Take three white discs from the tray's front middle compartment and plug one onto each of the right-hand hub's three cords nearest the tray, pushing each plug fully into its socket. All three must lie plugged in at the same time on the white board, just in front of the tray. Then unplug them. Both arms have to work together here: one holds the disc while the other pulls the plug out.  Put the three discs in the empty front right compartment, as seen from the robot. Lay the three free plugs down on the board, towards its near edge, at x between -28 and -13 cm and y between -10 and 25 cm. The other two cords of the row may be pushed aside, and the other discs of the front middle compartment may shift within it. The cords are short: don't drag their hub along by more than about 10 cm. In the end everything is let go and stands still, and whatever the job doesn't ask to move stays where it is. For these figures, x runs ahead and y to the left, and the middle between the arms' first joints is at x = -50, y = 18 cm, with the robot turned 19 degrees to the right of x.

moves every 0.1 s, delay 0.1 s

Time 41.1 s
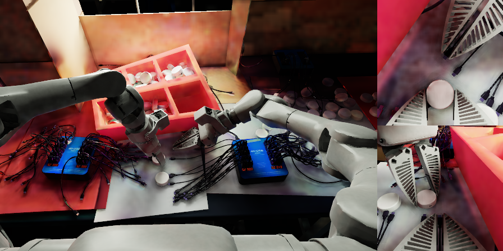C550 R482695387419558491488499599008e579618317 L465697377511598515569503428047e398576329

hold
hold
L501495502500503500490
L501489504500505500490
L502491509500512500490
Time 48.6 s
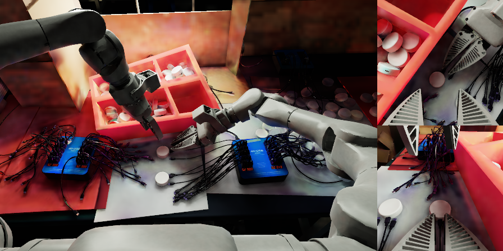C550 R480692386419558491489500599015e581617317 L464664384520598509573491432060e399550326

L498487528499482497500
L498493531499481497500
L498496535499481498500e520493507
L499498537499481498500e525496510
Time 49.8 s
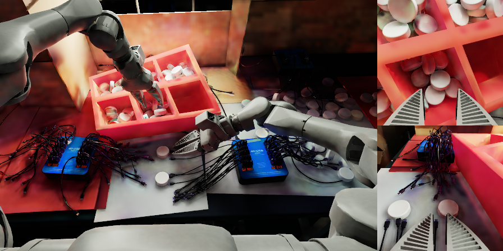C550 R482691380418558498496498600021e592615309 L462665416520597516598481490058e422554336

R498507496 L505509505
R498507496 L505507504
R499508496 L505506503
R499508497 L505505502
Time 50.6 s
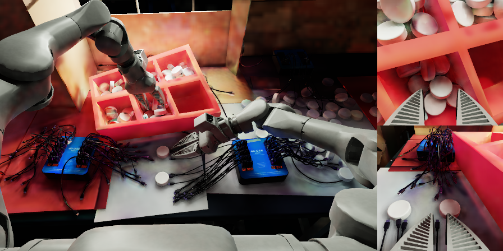C550 R481692379418558498497498600021e592615309 L463671419520597516598481490058e430559337

R500507497 L502502501
R501506497
R501506496
R500506496
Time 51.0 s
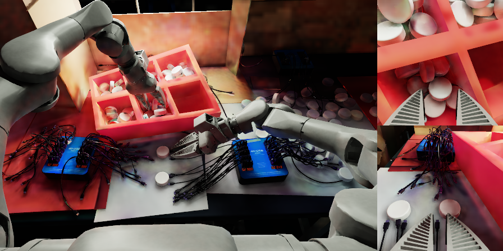C550 R481693379418558498497499600021e592616309 L464672420521596516598481490058e432560338

R500504498
R500502499
R501502499
hold
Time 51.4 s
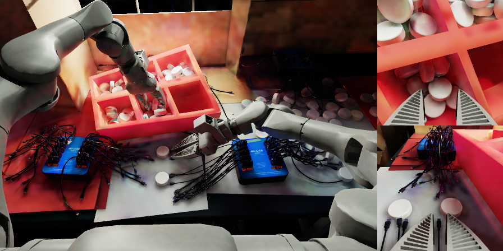C550 R481694379419558498497499600021e592616309 L464672420521596516598481490058e432560338

hold
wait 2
R497505500 L501505500
R495509499 L502509501
R495509499 L503511502
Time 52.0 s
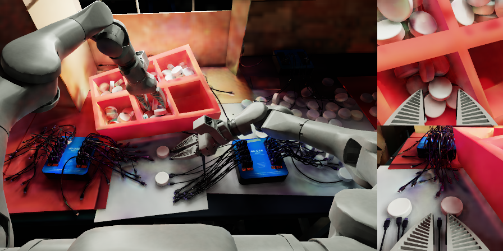C550 R480695378419558498497499600021e591616309 L464673420521597516598481490058e433561338

R496506500 L504511502
R497504501 L503511501
R498503500 L504510500
R498502500 L504509500
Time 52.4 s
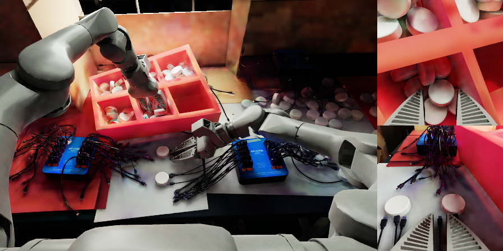C550 R479698378419558498497500600021e589618309 L464677421521596516598481490058e438565338

L503509501
R499500501 L502507501
R499500501 L503505500
L502502500
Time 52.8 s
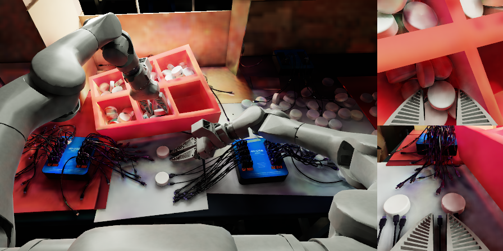C550 R479699378419558498497500600021e589618309 L465680421521596517598481490058e442568338

hold
R500499500500499500492 L500500500499500500492
R500500500500499500492 L500500500499500500492
R500499500500499500489 L500500500499500500484
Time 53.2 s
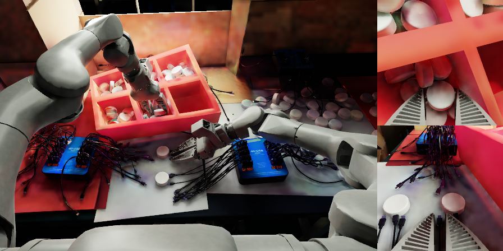C550 R479699378419558498497500600015e589618309 L466680421521596517598481490052e443568338

R500499499500500500491 L500500500500500500484
R500500500500500500493 L500500500500500500484
R500500501500500500495 L500500500500500500492
R500500501500500500495 L500500500500500500492
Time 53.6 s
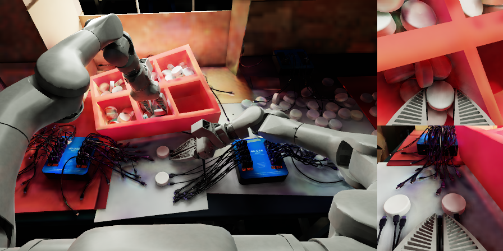C550 R479699378419558497496500600008e589618309 L466680421521596517598481490048e443568338

L500500500500500500492
hold
L502488495
L503476489
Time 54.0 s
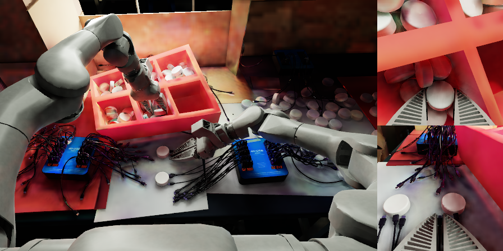C550 R479699378419558497496500600008e589618309 L465680420520597516598481490048e441567338

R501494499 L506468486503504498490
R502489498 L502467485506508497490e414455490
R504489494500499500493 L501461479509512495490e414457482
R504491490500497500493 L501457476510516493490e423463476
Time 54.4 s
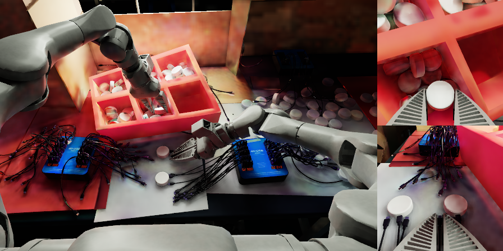C550 R479697377419558497495499600008e590618309 L468672415523596516596480482042e424558336

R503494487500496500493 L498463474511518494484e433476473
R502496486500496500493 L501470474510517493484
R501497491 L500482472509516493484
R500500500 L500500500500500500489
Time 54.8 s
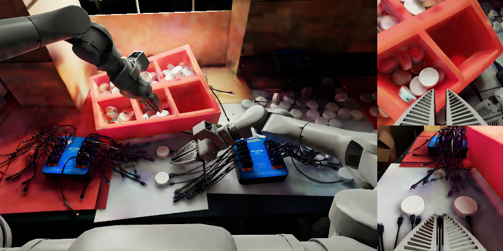C550 R481696372419558493491500600008e592616308 L467661404534591522587478455016e401549327

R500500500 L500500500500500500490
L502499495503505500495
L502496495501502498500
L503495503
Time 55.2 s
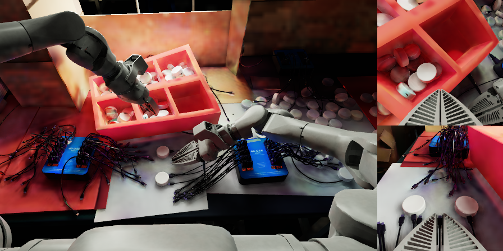C550 R481696371419558492490500600008e592616308 L466662402535591521585478452000e397549325

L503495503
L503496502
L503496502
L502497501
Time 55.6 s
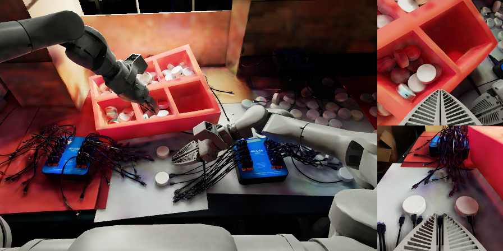C550 R481696371419558492490500600008e592616308 L466661402536591522585478452000e397549325

L502498501
L502499500
hold
hold
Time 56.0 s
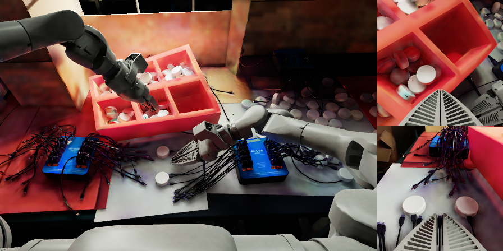C550 R481696371419558492490500600008e592616308 L466661402536591522585478452000e397549325

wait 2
L498501513499496504540
L496502526497491508540
L497510526497492509540
L500515520498495507524
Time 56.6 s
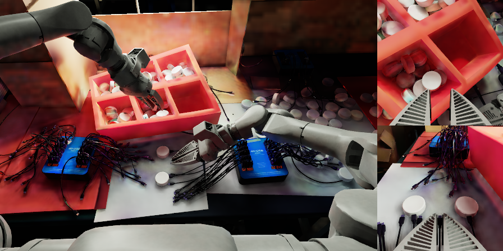C550 R481696371419558492490500600008e592616308 L466660409529593523590481460039e404549328

L500515511498497504514
L500515505498499502505
L501516501
L500516500
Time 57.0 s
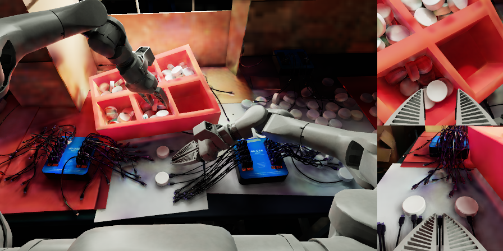C550 R481696371419558492490500600008e592616308 L468664414525594522592484464056e414551333

L499514501
L499512502
L499510501
L498509501
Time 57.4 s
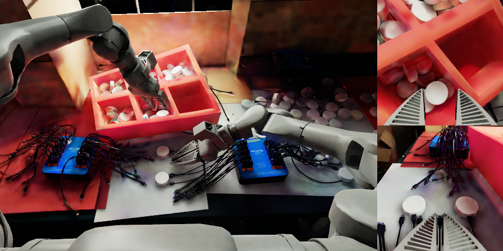C550 R481696371419558492490500600008e592616308 L469668415525595521592484464056e416553334

L498509501
L498509501
L498508501
L497506501
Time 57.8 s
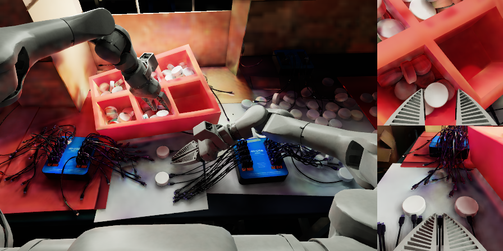C550 R481696371419558492490500600008e592616308 L469670415525595521592484464056e418554335

L497505500
L497504500
L496504500
L496503500
L496503500
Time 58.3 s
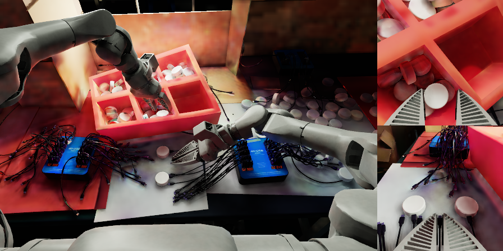C550 R481696371419558492490500600008e592616308 L469671416525595521592484464056e418555335

L498502499
L498502499
hold
hold
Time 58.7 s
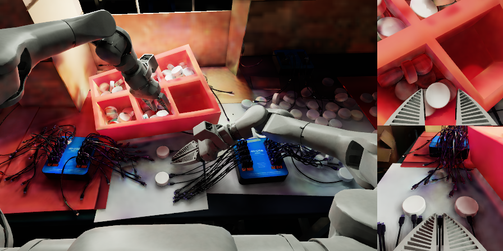C550 R481696371419558492490500600008e592616308 L469672416524595521592485464056e418555335

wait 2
L498505499
L497508498
L497508497
L499507499
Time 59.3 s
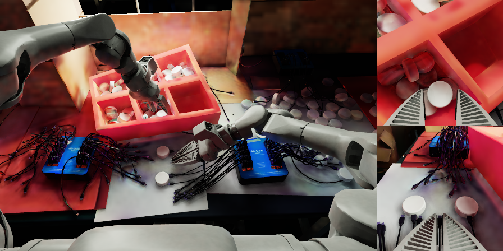C550 R481696371419558492490500600008e592616308 L468674415524595521592485464056e417556335

L500506501
L502505501
L502503502
L502504502
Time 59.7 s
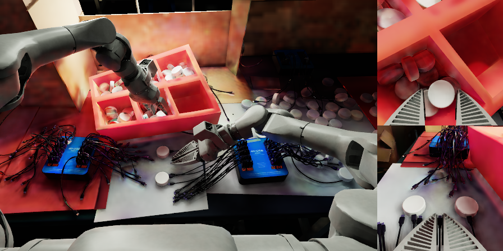C550 R481696371419558492490500600008e592616308 L468676415524595521592485464056e417557335

L502505502
L502505501
L501502501
hold
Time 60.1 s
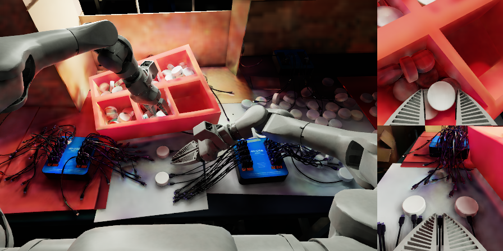C550 R481696371419558492490500600008e592616308 L468678415524595521592485463056e418558336

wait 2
R500499500 L502501501
R499497501500501500493 L503502501
R499498501 L502501501
hold
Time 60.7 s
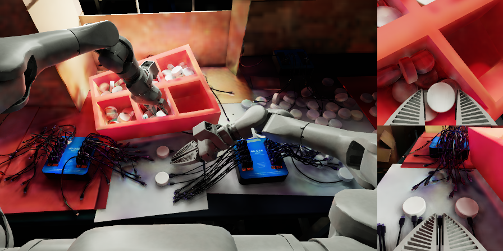C550 R480695371419558493490499600008e593616308 L469678416524595521592485464056e419558336

L501501500500500500492
L501501500500500500492
L501500500500500500484
L500500499500500500484
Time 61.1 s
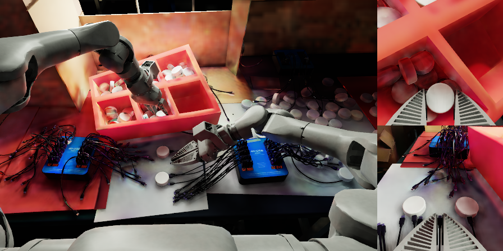C550 R481695371419558493491500600008e593616308 L469678416524595521592485464049e419558336

L500500499500500500484
L500500500500500500492
L500500500500500500492
L500500499500500500492
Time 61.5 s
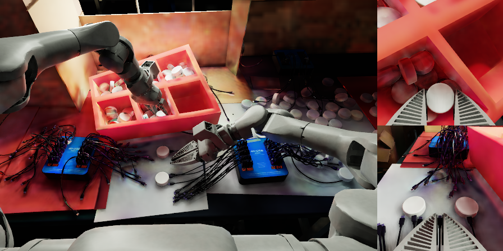C550 R481695371419558493491500600008e593616308 L469678416524595521592485463048e419558336

hold
hold
hold
L498490499
L496481499
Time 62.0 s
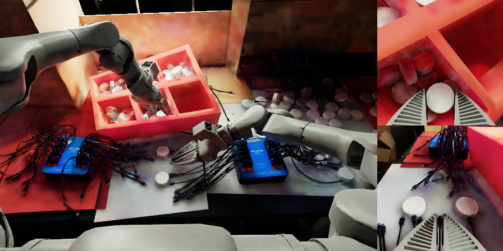C550 R480695371419558493491500600008e593616308 L469678416524595521592485463048e419558336

L495474498501501500490
L496471496501503500490
L498467489503509498490
L500466484504514497490
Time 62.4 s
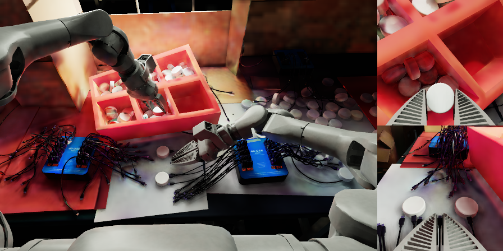C550 R480695371419558493491500600008e593616308 L467669413524595521590486460048e414553333

L499473487504511498490
L500480480504512498490
L500484471505516497490
L501487480504511497490
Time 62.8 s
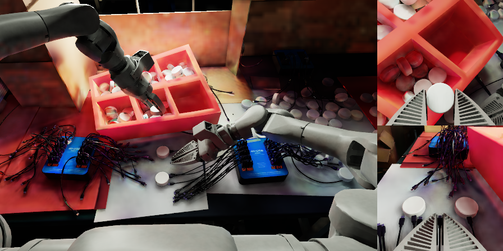C550 R480695371419558493491500600008e593616308 L466661405530593521580487442048e404547328

L500492480504510497490
L500495472505513497490
L500496473503511497490
L499500473503512497490e473510483
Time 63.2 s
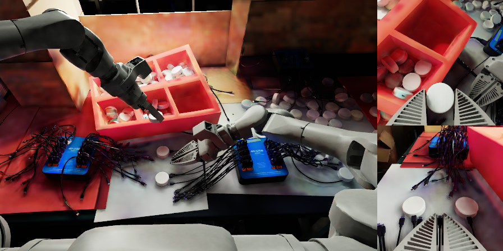C550 R480695371419558493491500600008e593616308 L466659395537591520569488428048e392547320

L500504469505516497490e471514480
L500507474503511498490
L500511477503511497490
L500517475505516497490
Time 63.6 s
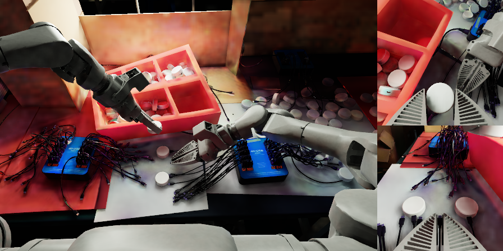C550 R480695371419558493491500600008e593616308 L466661385543589518554491416048e384550314

L501526474504518497490
L502528479504517497490
L502520486503511497490
L502522488503510497490e495519498
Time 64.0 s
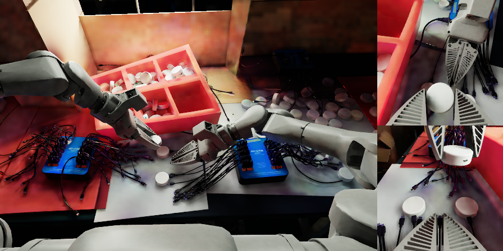C550 R480695371419558493491500600008e593616308 L465671377549586513533495406048e379556311

L501529489504514498490
L502528488502512498490
L501524492502509498490
L501522494502508498490
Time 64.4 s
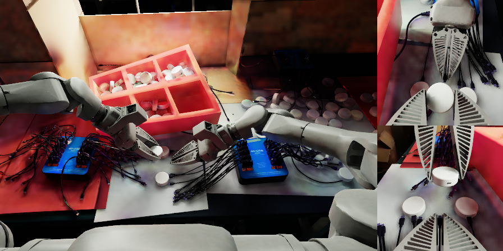C550 R480695371419558493491500600008e593616308 L466681373553584509517500401048e378563312

L500521494501507499490
L501516495501505499490
L501512497e500511501
L500511499
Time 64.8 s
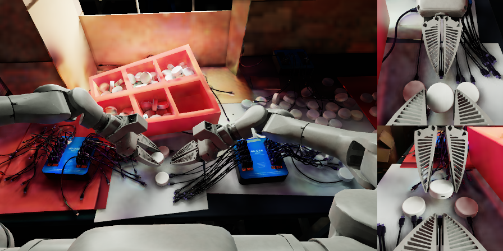C550 R480695371419558493491500600008e593616308 L466689372555583506509502400048e379567313

L499510499
L499507500
L500505502
L500505502
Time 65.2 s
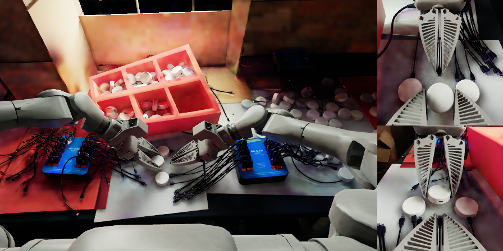C550 R480695371419558493491500600008e593616308 L466692371555583505508501400048e380570314

L500505502
L500506502
L499505502
L499503501
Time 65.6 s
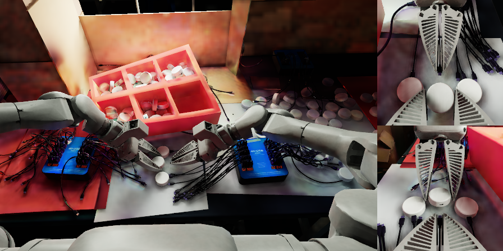C550 R480695371419558493491500600008e593616308 L466694371555583506508501400048e380570314

hold
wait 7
R499500500 L502501500500503503490
R497500500 L504501499501507506490
R497500499 L503500499500505505490
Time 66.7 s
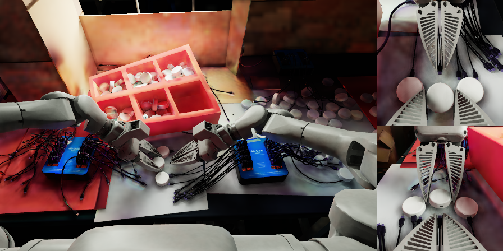C550 R480695371419558493491500600008e593616308 L467695371553585505505502400048e381570316

R496500499 L503500499500505505490
R496500499 L503501499500507507490
R496500499 L503499499500505505490
R498500499
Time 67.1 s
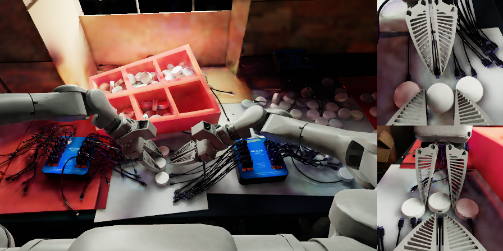C550 R479695371419558493491500600008e592616308 L468695371547588501497503400048e386569320

hold
hold
hold
hold
hold
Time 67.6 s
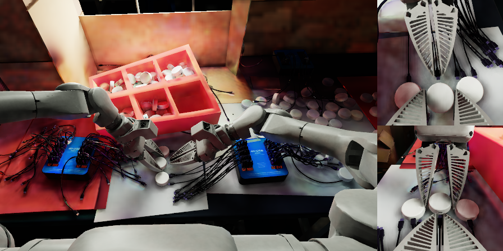C550 R479695371419558493491500600008e592616308 L468695371546589501496503400048e387568321

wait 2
R497500501
R495500501
R494500501
R494500500
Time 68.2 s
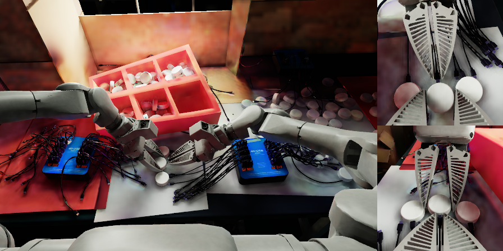C550 R477695371419558493491500600008e592616309 L468695371546589501496503400048e387568321

R493500500
R493499500
R494499500 L502499500
R496499500
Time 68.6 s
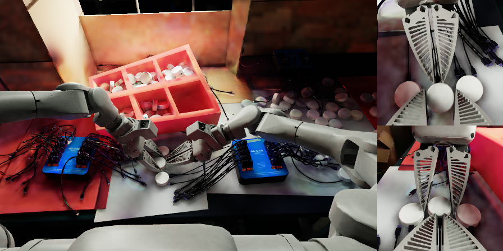C550 R475695371419559493491500600008e591617309 L468695371545589501496503400048e387568321

R494499500
R495499499 L502499499
R496499499 L503499499
R499498500 L504499499
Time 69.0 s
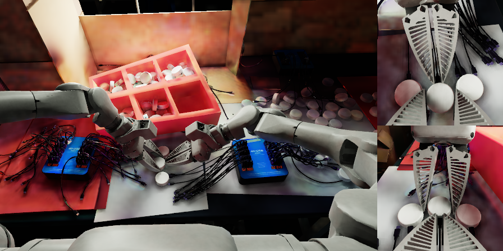C550 R475696371420559493491500600008e590617309 L467696371545589501497503400048e387568321

R501498500 L504498499
R501498500 L504498499
R501498500 L503499499
L503499499
L502499499
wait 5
R499499500500500501514
R499499500500500501508
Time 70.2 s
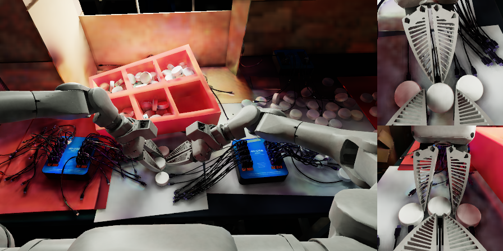C550 R475695371419559493491500600009e591617309 L468695371545589501496503400048e387568321

R499499500500500501505
L498500502
L499500502
L499500501
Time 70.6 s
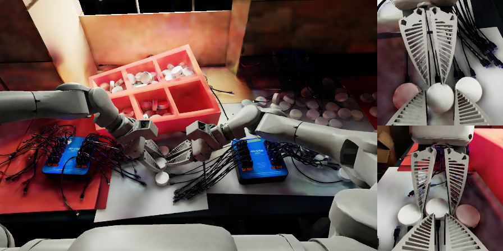C550 R475695372419558493491500600016e591617309 L468695371546589500496503400048e387568321

R504497499
R508494499
R510492500 L499502501
R509491502 L499504501
R506493503 L499505501
